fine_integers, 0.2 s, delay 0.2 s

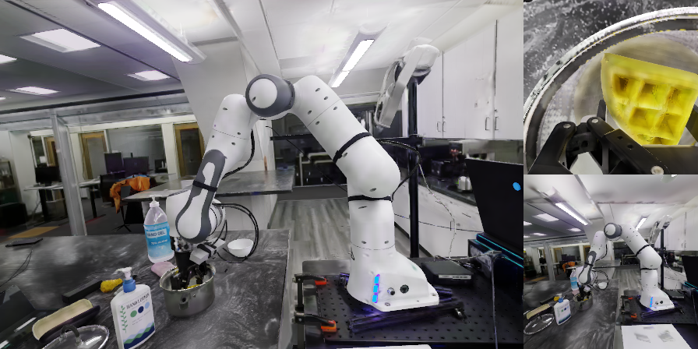R 551 -59 28, -2 1 -100, 32 95 0, 71. Camera 198 729 516, 12 -98 -13, -99 -11 -8
55093,-5900,2798,-5118,-30769,-60,7148

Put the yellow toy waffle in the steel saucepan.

55736,-5931,1484,-5122,-30943,-76,3094
